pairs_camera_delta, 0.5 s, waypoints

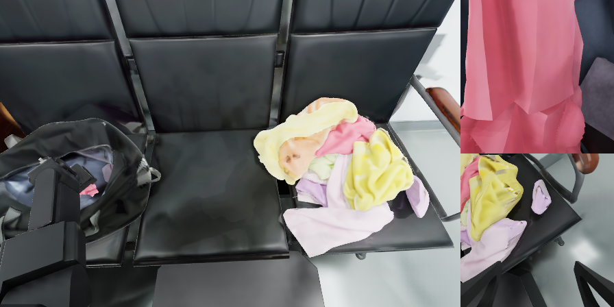R 529 233 395, 20 -19 96, 85 51 -8, 82. L -476 120 663, -16 41 90, 61 -67 42, 62. Base. Camera 695, 0 -51 -86

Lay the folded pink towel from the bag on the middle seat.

R: position x=+0 y=+0 z=+0 rotation rx=-0.1 ry=+0.0 rz=+0.0 grip=+1 | L: position x=+5 y=-2 z=+1 rotation rx=+0.4 ry=+0.3 rz=-0.2 grip=-39 | base forward=+0 left=+0 turn_left=+0.0
